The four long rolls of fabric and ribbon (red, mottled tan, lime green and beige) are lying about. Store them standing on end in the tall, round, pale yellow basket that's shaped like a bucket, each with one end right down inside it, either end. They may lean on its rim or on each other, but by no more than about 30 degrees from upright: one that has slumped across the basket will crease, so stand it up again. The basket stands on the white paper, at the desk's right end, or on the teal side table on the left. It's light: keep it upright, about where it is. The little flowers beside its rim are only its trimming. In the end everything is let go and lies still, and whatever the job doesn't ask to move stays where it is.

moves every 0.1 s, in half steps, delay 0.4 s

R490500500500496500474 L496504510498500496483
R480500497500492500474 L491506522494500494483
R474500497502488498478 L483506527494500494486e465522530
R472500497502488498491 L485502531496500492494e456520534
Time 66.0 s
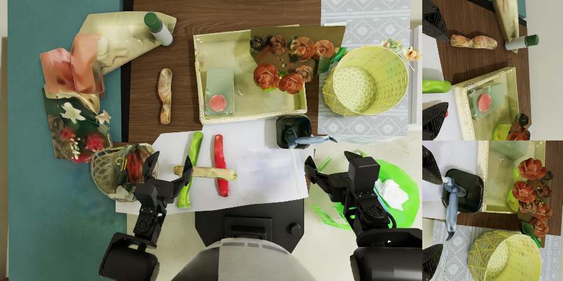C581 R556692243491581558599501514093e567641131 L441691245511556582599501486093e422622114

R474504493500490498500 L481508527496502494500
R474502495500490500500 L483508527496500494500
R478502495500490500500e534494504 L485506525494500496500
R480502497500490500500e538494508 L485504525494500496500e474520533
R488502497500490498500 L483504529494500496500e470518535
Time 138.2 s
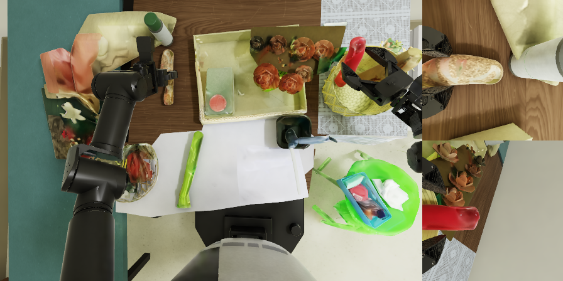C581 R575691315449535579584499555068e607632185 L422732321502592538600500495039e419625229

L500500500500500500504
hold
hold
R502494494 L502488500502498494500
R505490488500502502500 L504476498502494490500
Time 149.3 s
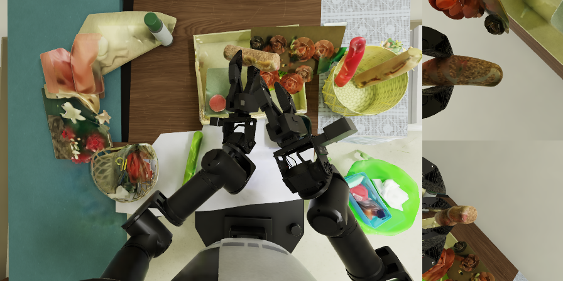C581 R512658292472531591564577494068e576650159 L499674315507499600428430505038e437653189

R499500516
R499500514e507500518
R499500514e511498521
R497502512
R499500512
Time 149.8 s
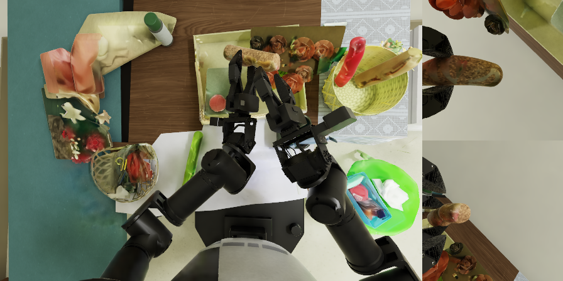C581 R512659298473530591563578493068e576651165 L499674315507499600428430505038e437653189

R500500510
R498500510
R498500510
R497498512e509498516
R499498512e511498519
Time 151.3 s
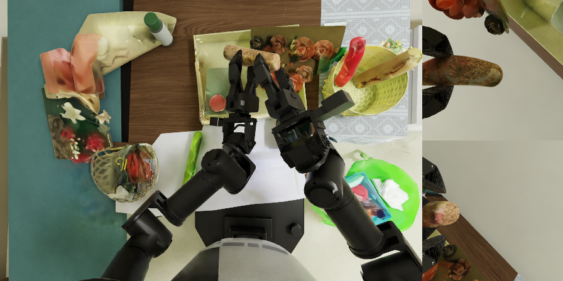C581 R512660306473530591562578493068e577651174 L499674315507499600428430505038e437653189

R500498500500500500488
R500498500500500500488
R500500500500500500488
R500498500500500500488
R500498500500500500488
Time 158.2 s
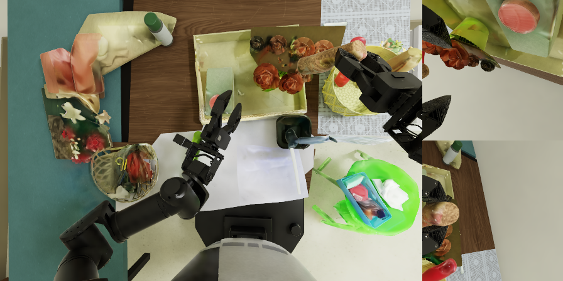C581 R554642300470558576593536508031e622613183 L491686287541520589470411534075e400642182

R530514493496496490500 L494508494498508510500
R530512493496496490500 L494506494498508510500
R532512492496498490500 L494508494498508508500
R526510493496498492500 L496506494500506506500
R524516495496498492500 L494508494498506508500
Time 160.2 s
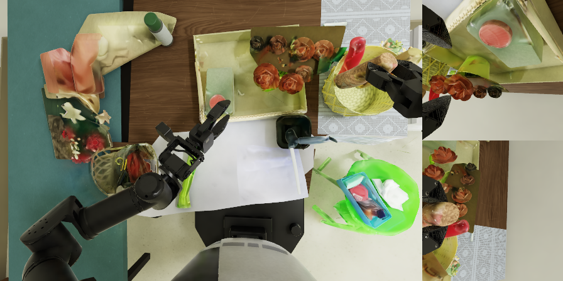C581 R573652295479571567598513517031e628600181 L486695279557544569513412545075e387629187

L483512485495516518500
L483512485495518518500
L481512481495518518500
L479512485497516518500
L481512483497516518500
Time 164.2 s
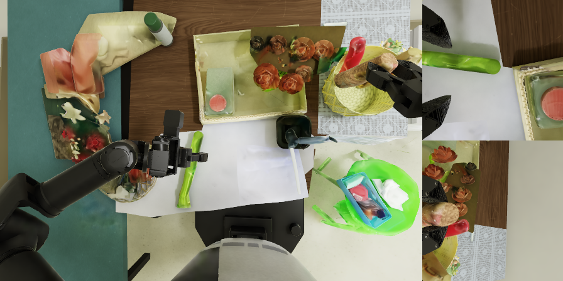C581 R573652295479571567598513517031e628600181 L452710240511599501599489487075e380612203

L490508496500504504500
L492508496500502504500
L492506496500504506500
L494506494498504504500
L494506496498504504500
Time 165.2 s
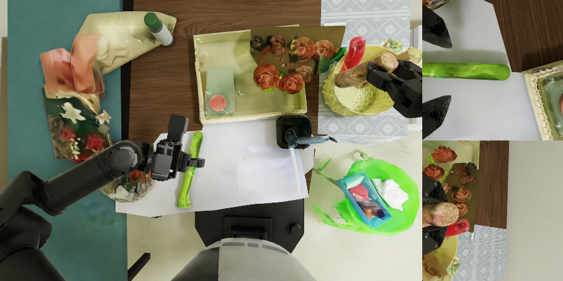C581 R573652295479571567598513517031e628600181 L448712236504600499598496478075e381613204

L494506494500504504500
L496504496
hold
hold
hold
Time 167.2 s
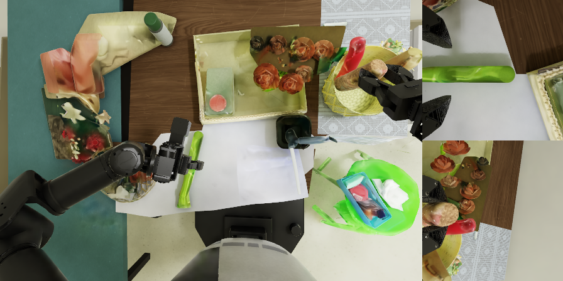C581 R573661294481573565597504524031e627603183 L446714235500600499597500474075e382614204

R492528496500494492500
R494528496500494492500
R492522496498494494500
R492522496498494494500
R496524498500494492500
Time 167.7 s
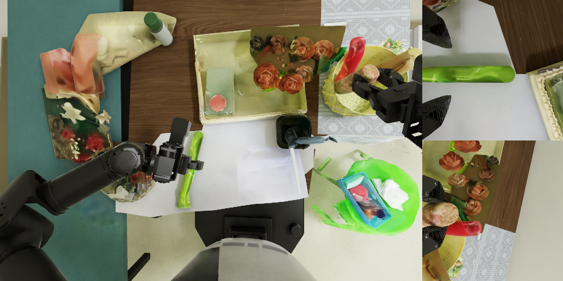C581 R572667294483575564596497529031e626605184 L446714235500600499597500474075e382614204

R494530494498494492500
R492530492498492494500
R494528494498492494500
R496528494498494492500
R494524496500494494500
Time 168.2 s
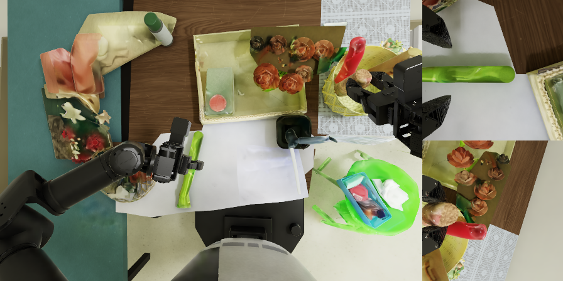C581 R571674293485576563594490534031e624608185 L446714235500600499597500474075e382614204

R494514498
R496514496498498496500e494514500
R496520494498498494500e492516502
R496516498500496496500
R498514498
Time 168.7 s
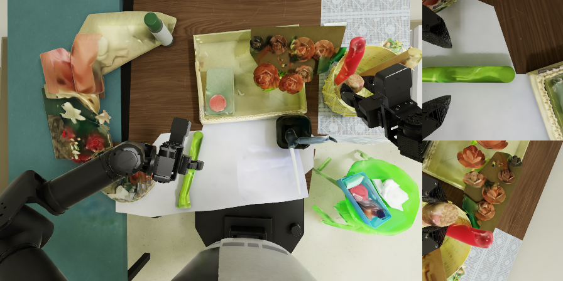C581 R570680292486577562591485539031e623611186 L446714235500600499597500474075e382614204

R498514498500496496500
R498516496
R496514496498498498500
R498512496498498498500
R498510498500498498500
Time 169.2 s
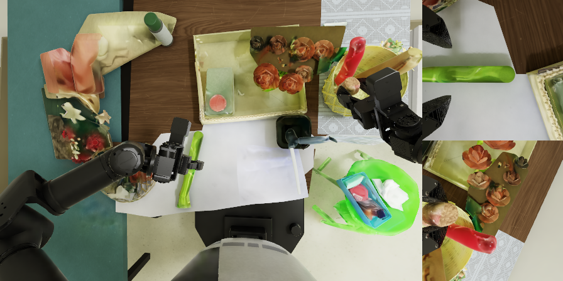C581 R570684291488578561589481541031e622613187 L446714235500600499597500474075e382614204

R498510498500498498500
R496510496500498498500
R498510496498498496500
R498510498
R496508500500496498500
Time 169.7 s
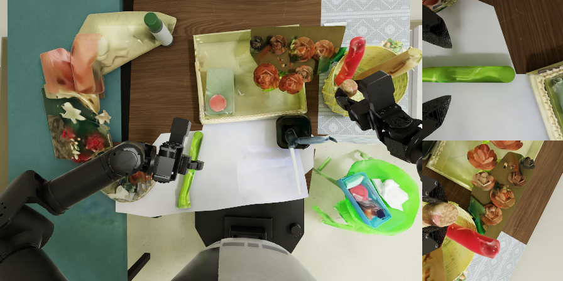C581 R570687290489579561588479543031e621614187 L446714235500600499597500474075e382614204

R496510498
R498510496500498498500
R498512496
R498508496500498498500
R498506496498498500536
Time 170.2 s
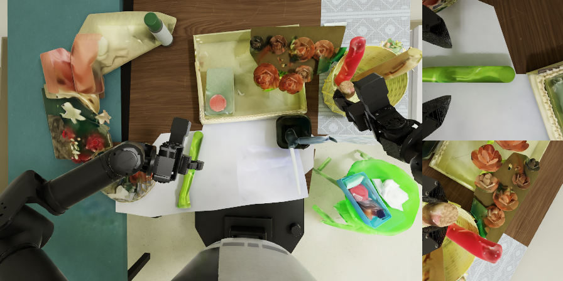C581 R569689290490579560586477545031e621615188 L446714235500600499597500474075e382614204

R498504496498498500536
R500500498500500500527
R500500500500500500510
hold
hold
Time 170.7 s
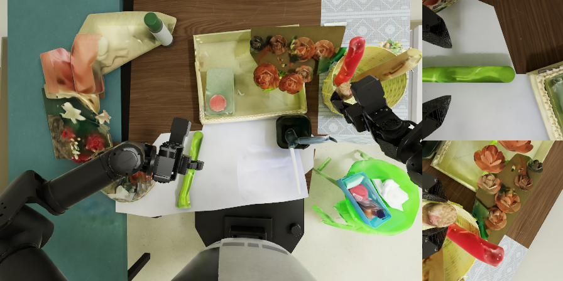C581 R569691290490579560585476546048e620615188 L446714235500600499597500474075e382614204

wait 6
L500518500
L500536500
L502544496
L502544496
L502542496
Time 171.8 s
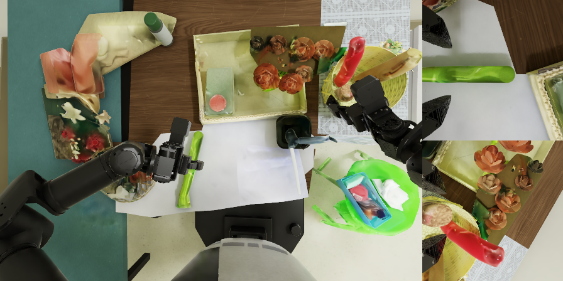C581 R569691290490579560585476546066e620615188 L446715235500600499597500474075e382614204

L500536496
L500530496
L500518498
L502514498
L502514500
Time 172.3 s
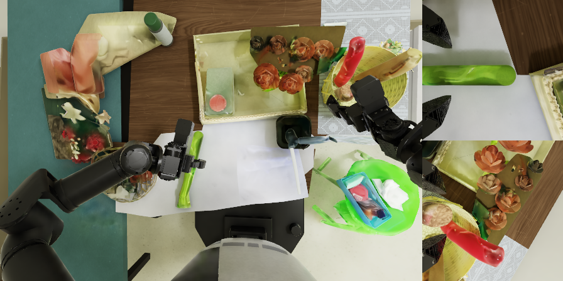C581 R569691290490579560585476546066e620615188 L446725235500600499597500474075e385618205

L502516498
L502516498
L502516498
L502514498
L500510498
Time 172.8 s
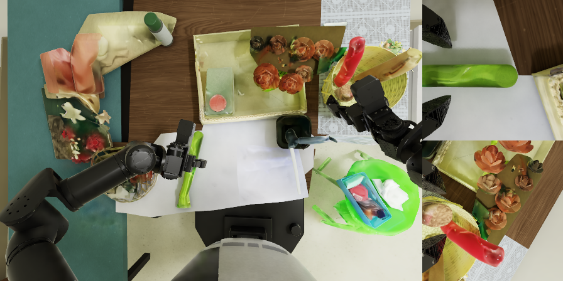C581 R569691290490579560585476546066e620615188 L446730235500600499597500474075e386620205

L502504498500500500494
L502502500500500500494
L502500500500500500488
L500500500500500500488
L500500500500500500488
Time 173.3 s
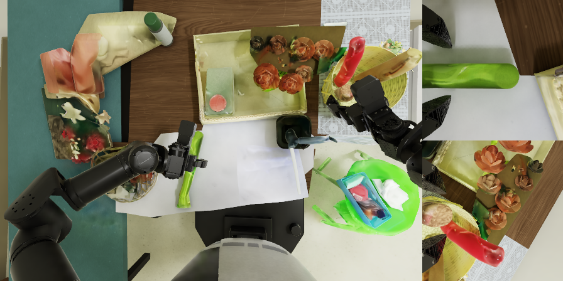C581 R569691290490579560585476546066e620615188 L446733235499600499597500474075e387621205

L500500500500500500488
L500500500500500500488
L500500500500500500488
L500500500500500500488
L500500500500500500488
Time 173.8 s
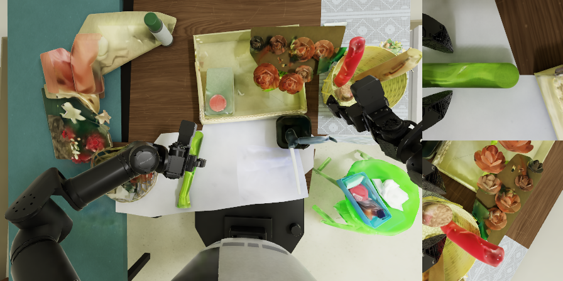C581 R569691290490579560585476546066e620615188 L446733235499600499597500474059e388621205

L500500500500500500488
L500500500500500500488
L500500500500500500488
L500500500500500500488
L500500500500500500488
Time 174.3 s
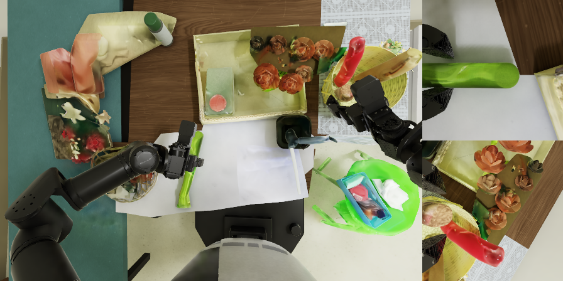C581 R569691290490579560585476546066e620615188 L446733235499600499597500474040e388621205

L500500500500500500488
L500500500500500500488
L500500500500500500489
L500500500500500500490
L500500500500500500491
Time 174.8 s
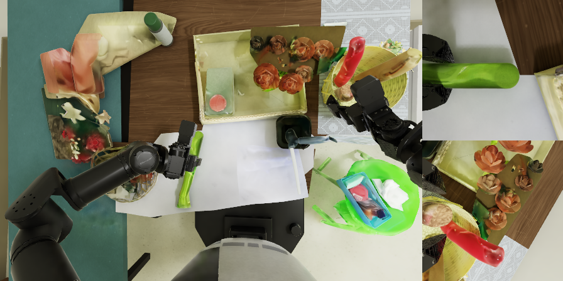C581 R569691290490579560585476546066e620615188 L446733235499600499597500474022e388621205

L500500500500500500491
L500500500500500500494
L500500500500500500504
hold
hold
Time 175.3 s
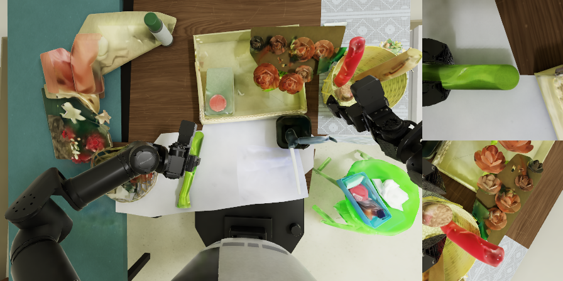C581 R569691290490579560585476546066e620615188 L446733235499600499597500474016e388621205

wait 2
R500496496502504502500 L502488500498498496500
R500490494502506502500 L502476502498496494500
R500488492502506502500 L502468508500496494500
R500488492502508502500 L504468508500496494500
R500488492502508502500 L504468506500494494500
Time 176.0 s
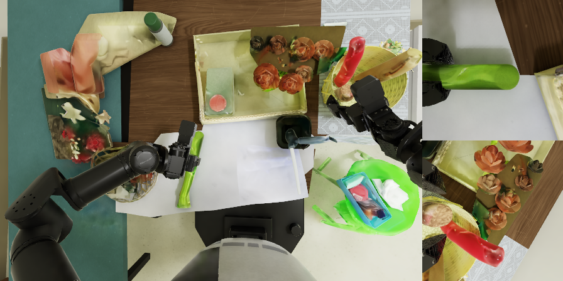C581 R569691290490579560586476546066e620615187 L447733234500600498597500475016e387621205

R498488492502506504500 L502468508500494494500
R498488492504506504500 L502468508500496494500
R500492494502506502500 L500474508
R498494492502506502500 L504474508500496494500
R500490494504508504500 L508472508500492492500
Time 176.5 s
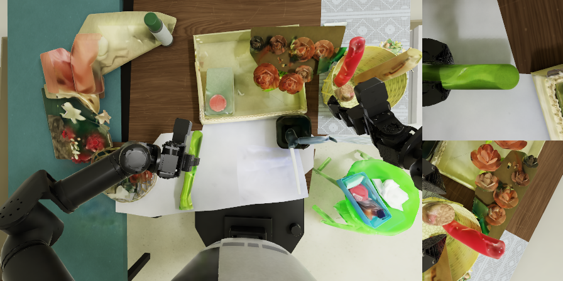C581 R569688288492578562589477540066e621615185 L448726235505600497598494479016e384618204

R498490492502508504500 L509470512500492490500
R500490492502508502500 L510470510500492490500
R498488494504508504500 L507470512500492490500
R498492492504508504500 L509470512500492490500
R500496494502506502500 L506480510500496494500
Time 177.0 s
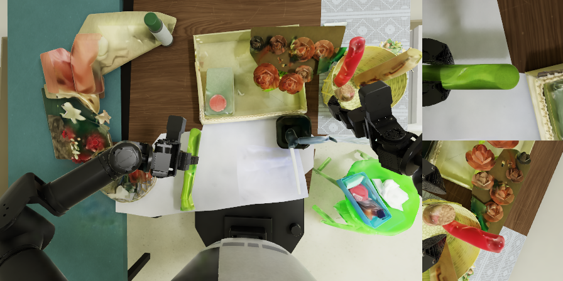C581 R569685287494576564592479533066e622614183 L449719236511599497598488484016e381614202

R498494494502506504500 L508480510500496492500
R498490494504508504500 L512476511498492490500
R500490492504508504500 L511474515500492490500
R500490492502508504500 L515474517500492490500
R500490492502508504500 L513472515500492490500
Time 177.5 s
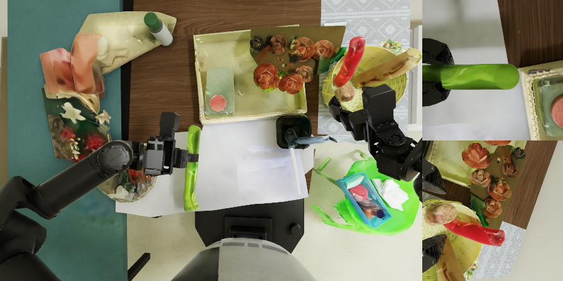C581 R570683286497574567595481526066e622614180 L451713238519598497598481489016e379611201

R498490494504508504500 L513474517500492490500
R500492492504508504500 L513476515500492490500
R498490492504508504500 L515476517500492490500
R498490492504508504500e495510484 L515476517498492490500e498504494
R498490494504508506500e495512484 L517476517498492490500e500504494
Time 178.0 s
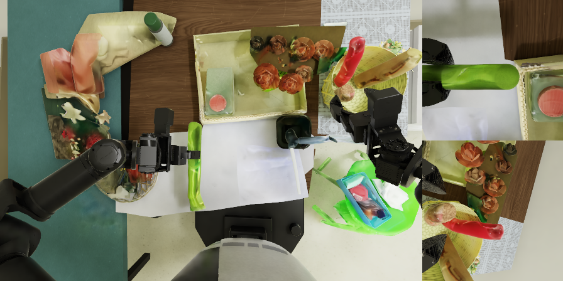C581 R570680284499572569597484518066e622614178 L455708240528596498596472496016e377609200

R500490494504510506500 L517480517498492490500
R500490494504510504500 L519480515500492490500
R496490492502508504500 L517482517500492490500
R498488492504508506500 L519480515498492490500
R500488494504508506500 L517482517498492490500
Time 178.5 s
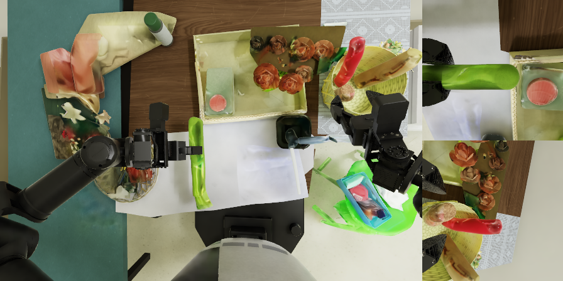C581 R570677283502570572599487510066e622616174 L459702244537593499593464504016e377608199

R500492492504508504500 L519482519500492490500
R498488494504508504500 L521480519498492490500
R498490494504508504500 L521480515498492490500
R498488494504508506500 L521482519500492490500
R500490494504508506500 L523484517500492490500
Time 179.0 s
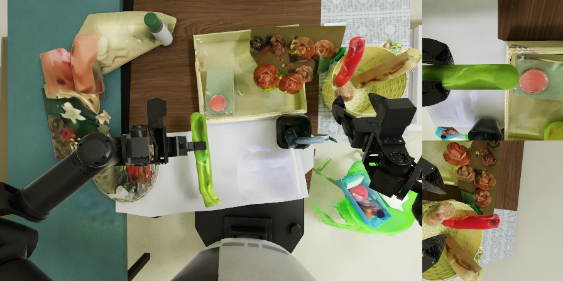C581 R570675282504568574600491502066e621617171 L464698247545590501589456510016e377608199

R500488494504508506500 L525484515499492488500
R500490494504508504500 L525482515499492488500
R500488494504508504500 L521484517498492490500
R498488494504508506500 L521484517498492490500
R498492496502504504500 L513490513500494494500
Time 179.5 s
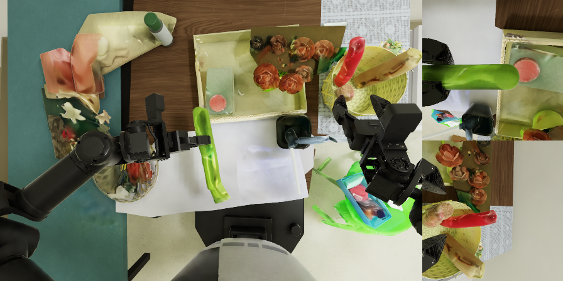C581 R570672281507565575600496495066e620618168 L469694251552585503584448517016e377609199

R500494496502504504500 L515490513500496494500
R502490496504506504500 L523486513498494490500
R500490494504508504500 L527484517498492490500
R500488494504508504500 L523486517498492490500
R498488494504508506500 L525486515498492490500
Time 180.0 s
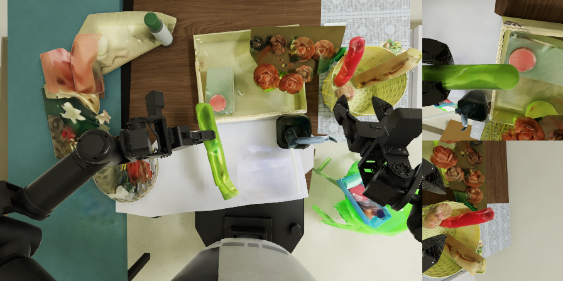C581 R570669280508563577599500489066e619619165 L474691255558581506578442523016e378610200

R500488494506508506500 L523488517498492490500
R500492496504506504500 L516490511500496492500
R500494496502504504500 L515490513500494494500
R500490496504506504500 L519488515498492492500
R500488496504508506500e487514485 L527486513499494488500
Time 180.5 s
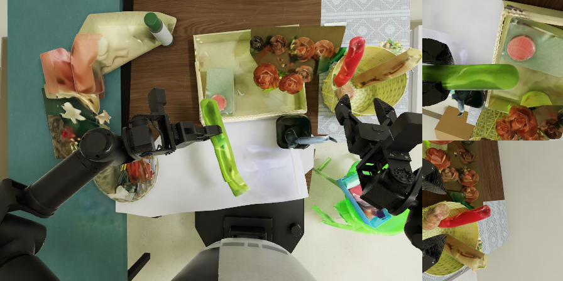C581 R571666279511561578598505483066e618621162 L480688258564576509571436529016e379611200

R498488496504508506500 L527488515498494490500
R500488496504508506500 L525488517498492490500
R500488494504508506500 L525486517500492490500e510520496
R500492496502504504500 L516492511500494494500e508516494
R500492498504504504500 L518492511498494494500
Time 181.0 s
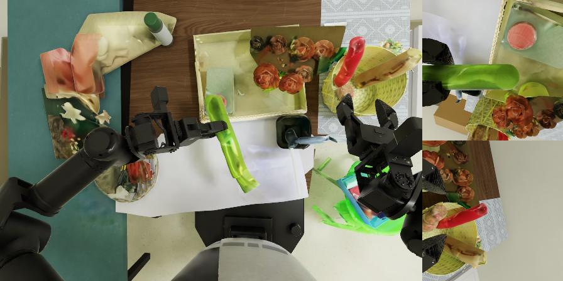C581 R571664279513559580597509477066e616623159 L485685261569571511565432534016e380613201

R500488498504506504500 L523490515498494492500
R498488494504508506500 L527486515499492488500
R498488496504508506500 L525488517499492488500
R500490496504506506500 L525490515498492490500
R500488496504506506500 L525488517498492490500
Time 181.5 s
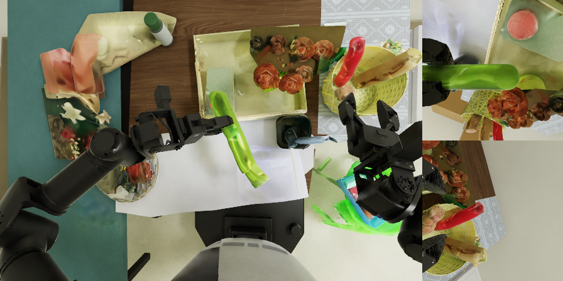C581 R571661278515557581595514473066e613625157 L490683265573567515558428538016e382617201

R500490496502506504500 L520490511498494492500
R498490498504506504500 L519492513500494494500
R498488498504506506500 L523490515500494492500
R498488496504506506500 L529488513498494490500
R498488496504506506500 L525490515498492490500
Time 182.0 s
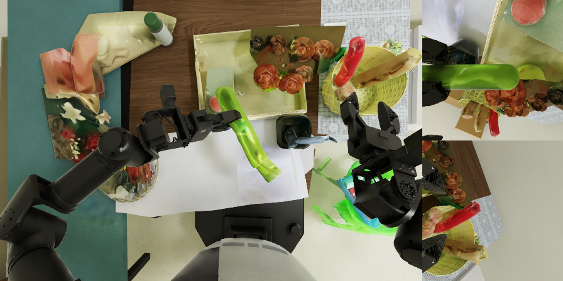C581 R571659277517556581592520467066e611627155 L496681268577560519549424543016e385620201

R498488496504508506500 L525490515498492490500
R498488496504508506500 L525488515498492490500
R498490498504504504500 L521490513498494492500
R498488500504504504500 L522492511498494492500
R498490498504506506500 L523490515498492490500
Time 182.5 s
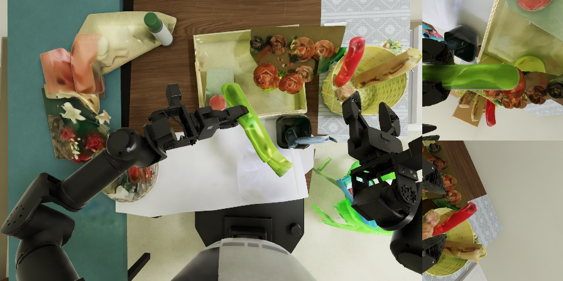C581 R571656277518554582589525463066e609629153 L502679271580555523541421546016e387623202

R498488498504506506500 L527490515498492490500
R498486496504506506500 L525490515498492490500e520524495
R496486496504508506500 L527490515498492490500e522526493
R496488496504508508500 L525492515498492490500
R496488500504504506500 L521492513500494492500
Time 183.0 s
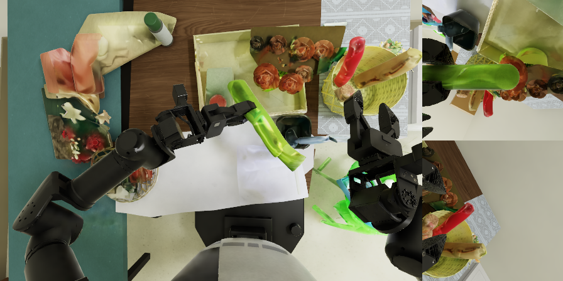C581 R570653277520553583586531460066e606631152 L508677275582549528532419550016e391627202

R498488498504504504500 L519492513498494492500
R496488498504506506500 L523490515498492492500
R494490496504506508500 L527490515498492490500
R494488498504506506500 L527490513498494490500
R494488496504506506500 L525492513498492490500
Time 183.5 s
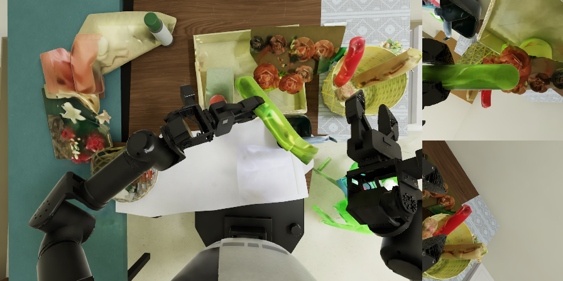C581 R570651276522551583582536456066e603634151 L514676278584543532522418552016e395632202

R494488496504506508500 L525490515498492490500
R496490496504506506500 L524492511498494492500
R496490496504506506500 L523492513498494492500
R492490496504506506500 L525492513498492492500
R492490496504506506500 L527492513498492492500
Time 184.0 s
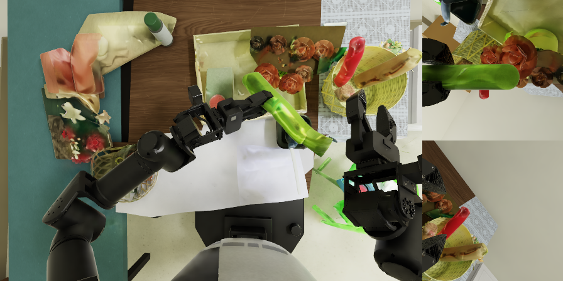C581 R569648275523550583578542454066e600636150 L519674281585538537513417555016e399635202

R492490496504506508500 L528492511498492490500
R494490496504506508500 L528492511498492490500e530522491
R492490496504506506500 L528494511498492492500
R494492496502504506500 L523492513498494492500
R492492494502504506500 L521492513498494492500
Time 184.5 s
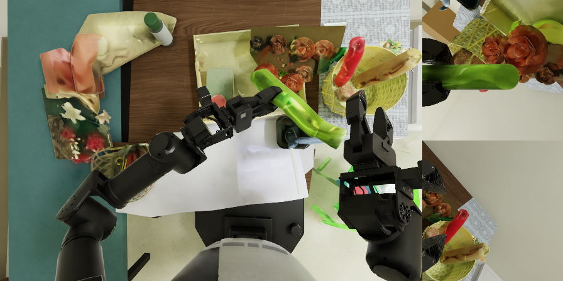C581 R567646274524549584573547451066e595639149 L526672284585533541504418556016e405639202

R494490494504506506500e472510489 L523492513498492492500
R492492494504506508500e469512487 L528490511498492490500
R492494492504506508500 L528492511498492490500
R492494492504506508500 L528494511498492492500
R490496492502504508500 L528492509498494492500
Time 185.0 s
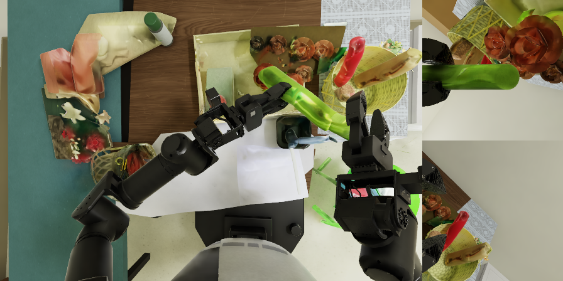C581 R566644273526549584568553449066e591641148 L532671287584527547494419558016e412643201

R492496492502504506500 L528492507498494492500
R494494492502506506500 L526494509498492492500e534514492
R492496492502506508500 L528492507498494490500
R492494492504504508500 L528490511498492490500
R492494492504504506505 L525490513498492492500
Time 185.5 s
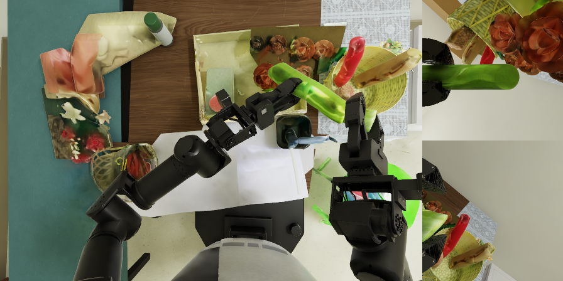C581 R564643272526548584562559447066e585643146 L539669290583521552484420558016e419646201

R492498490502506506500 L528490509498492492500
R492498492502506508500 L526492509498492492500
R492496492502504508500 L528494507498494492500
R496496494 L518496505498496494500
R498498496500504504500 L516494505498496496500e507496512
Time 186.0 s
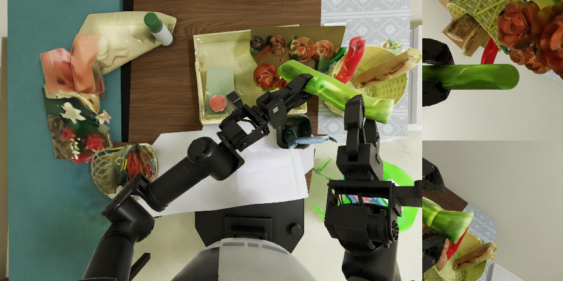C581 R562641270527547584556563446068e581644144 L546667292580516557474422557016e427648200

R498500498502504504500e506502506 L516492507498496496500e507494516
R498500500502504506500e510500506 L520488503500498496500
R498502500 L516490505
R498500500502502504500 L516492505500498496500
L514492505500496496500
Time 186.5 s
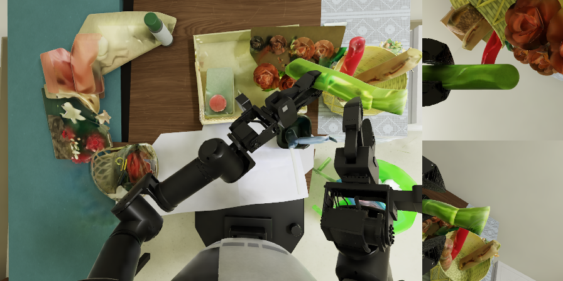C581 R561641269528548583551567445071e577645143 L551665294578512561467425557016e432649200

R500504498500502502500 L514492503e503494514
R500502500500504502500 L512492503500498496500e499492520
L508492502
R498500500500502504500e510500508 L506498502500498498500
Re512500509 L508498504
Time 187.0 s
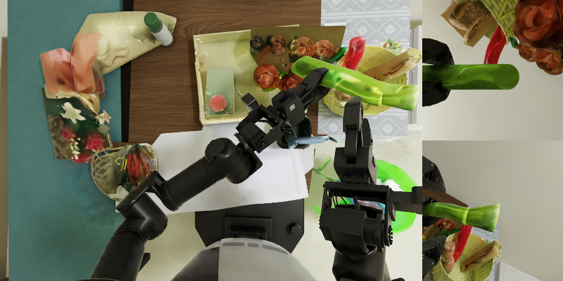C581 R560641269527547584548569445071e578645144 L555664295577510563464426557016e436649202

R498498502502502502500 L510494502
R498500500 L510494502500498498500
R498502500500502504500 L510492504500496496500e503494514
L510494502e503494514
R500498500502502504500 L510496502
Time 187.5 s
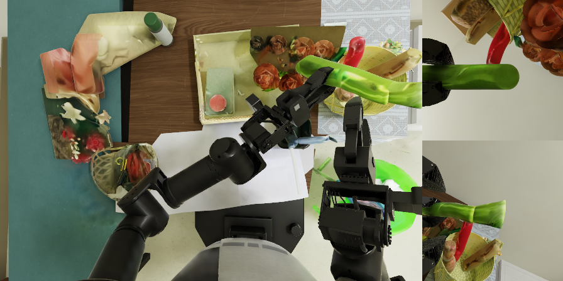C581 R560641269528548583546569444071e578645145 L557663295576509564461427556016e437648204

L506498504498498498500
R498502500500502502500 L508492502
L506494502
Re508500506 L500496504
Re510498504 L498498504
